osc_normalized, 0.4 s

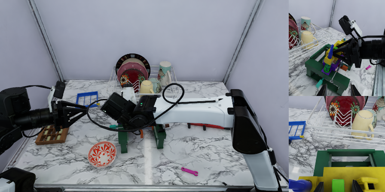R 283 64 191, 85 12 -51, 13 -99 0, 36. L 201 220 258, 48 -86 -19, -82 -51 25, 32. Camera -186 11 652, 77 -1 -64, 0 -100 2

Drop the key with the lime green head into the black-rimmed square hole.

[-0.190, -0.138, 0.107, -0.096, 0.062, 0.063, 0.19, 0.000, 0.000, 0.000, 0.000, 0.000, 0.000, 0.29]
